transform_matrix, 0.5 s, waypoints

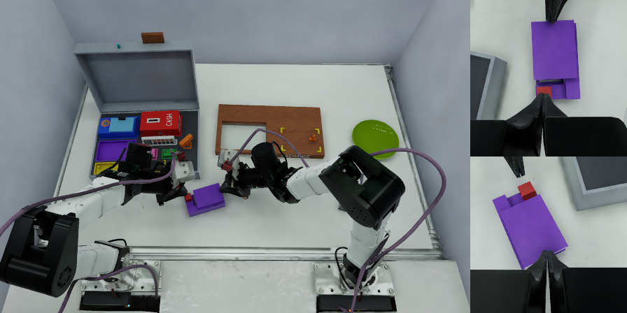R 241 45 58, 9 89 -45, 99 -13 -5, 0. L 221 152 78, 22 -75 -62, -96 -28 0, 0. Camera -166 6 976, 49 0 -87, 1 -100 0
right matrix: 0.103 0.990 0.095 0.241 0.439 -0.131 0.889 0.045 0.892 -0.050 -0.448 0.058; gripper: 0.000
left matrix: 0.175 -0.960 0.216 0.221 -0.595 -0.279 -0.754 0.152 0.784 0.004 -0.620 0.078; gripper: 0.000

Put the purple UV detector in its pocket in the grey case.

right matrix: 0.017 0.997 0.073 0.244 0.346 -0.074 0.935 0.062 0.938 0.009 -0.346 0.096
left matrix: 0.175 -0.960 0.216 0.222 -0.595 -0.279 -0.754 0.152 0.784 0.004 -0.620 0.079
